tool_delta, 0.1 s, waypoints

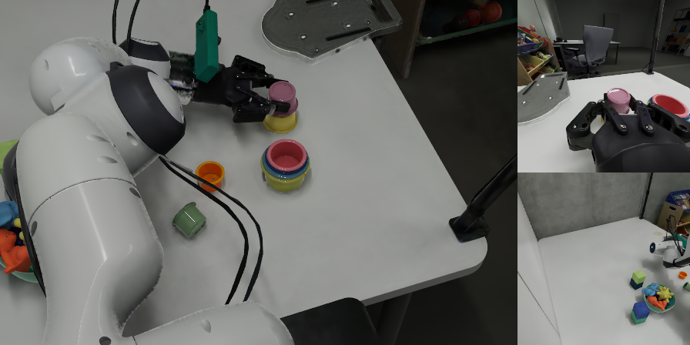R 45 1076 936, 95 30 4, 4 0 -100, 49. Camera 1152, 0 81 58, 100 0 0

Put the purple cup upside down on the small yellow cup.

R493495502501499498460
